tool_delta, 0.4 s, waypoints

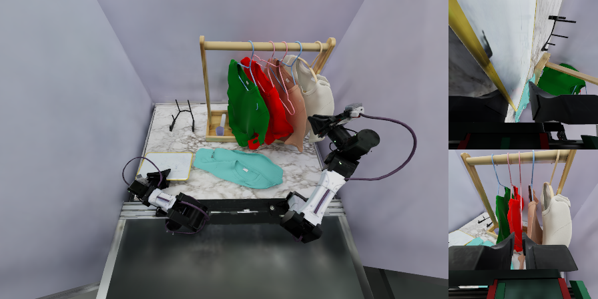R 358 517 440, -41 -10 91, 91 2 42, 20. L -319 896 348, 2 51 86, 1 -86 51, 42. Camera 952, 0 87 49, 100 0 0

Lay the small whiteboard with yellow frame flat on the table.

R499499500500500499501 L494472482513497499499
